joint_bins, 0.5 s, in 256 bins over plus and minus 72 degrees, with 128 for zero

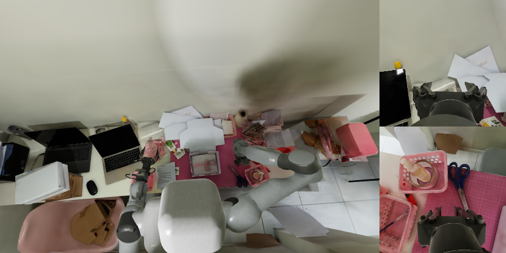R joints 61 28 -137 113 -49 46 -40, 274 -411 76, -15 -22 -97, -28 94 -17, 34. L joints 98 -74 -34 -129 -12 16 3, 413 209 212, 95 -17 -25, -17 -98 1, 89. Camera 69 -42 1364, 38 -2 -92, -8 -100 -1

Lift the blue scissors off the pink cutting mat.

127 139 120 134 116 120 141 98 128 128 128 128 128 128 128 255
